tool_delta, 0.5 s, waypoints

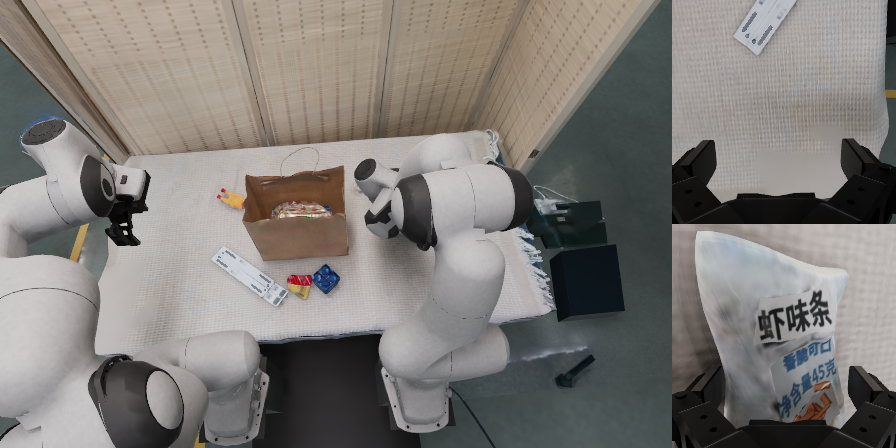R 213 1095 601, 45 89 3, 89 -45 9, 85. L -480 791 421, 1 100 0, 4 0 -100, 85. Camera 1132, -1 88 47, 100 1 0

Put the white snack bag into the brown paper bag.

R506501505499500502499 L500500500
